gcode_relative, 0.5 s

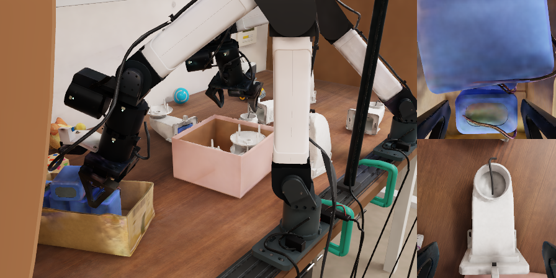R 367 -51 111, 10 -40 -91, -96 -27 1, 92. L 305 430 85, 32 18 -93, 48 -88 0, 67. Camera -289 807 480, 61 -69 -40, -75 -66 -1

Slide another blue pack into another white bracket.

T1 G91 G1 X0.0 Y0.0 Z0.0 A0.0 B0.0 C0.0 S92.6
T2 G91 G1 X-0.1 Y-0.2 Z-0.3 A-0.1 B0.1 C0.0 S25.9
